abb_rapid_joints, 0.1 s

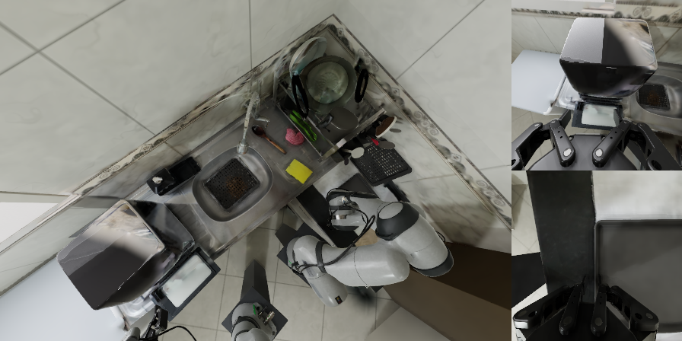R joints -109 35 14 -159 38 195 -122, -69 -505 18, 0 2 -100, -22 -98 -2, 26. L joints 4 -64 6 -158 4 124 7, 352 269 543, 51 3 -86, 1 -100 -3, 90. Camera 325 -225 1315, 11 -12 -99, -75 -66 0
T_ROB_R: MoveAbsJ [-109.1,35.2,14.0,-158.9,38.0,194.9,-121.9], vmax, fine, tool0;
T_ROB_R: g_MoveTo 25.8;
T_ROB_L: MoveAbsJ [4.1,-64.2,6.1,-158.4,3.9,124.1,6.5], vmax, fine, tool0;
T_ROB_L: g_MoveTo 89.6;

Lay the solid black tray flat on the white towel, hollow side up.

T_ROB_R: MoveAbsJ [-108.7,35.1,13.9,-158.4,38.2,195.2,-121.9], vmax, fine, tool0;
T_ROB_R: g_MoveTo 25.3;
